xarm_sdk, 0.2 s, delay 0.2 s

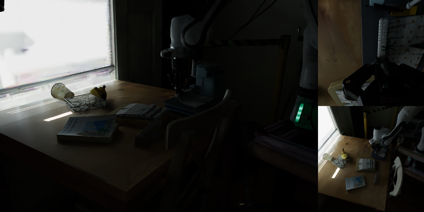R 481 261 88, 1 -3 -100, -98 -20 0, 18. Camera -438 1104 449, 75 -58 -33, -62 -79 0
arm.set_servo_cartesian([480.8, 261.3, 88.4, -180.0, -1.7, -78.6])
arm.set_gripper_position(178)

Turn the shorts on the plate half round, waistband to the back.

arm.set_servo_cartesian([492.6, 265.1, 77.0, -180.0, -0.1, -79.2])
arm.set_gripper_position(0)
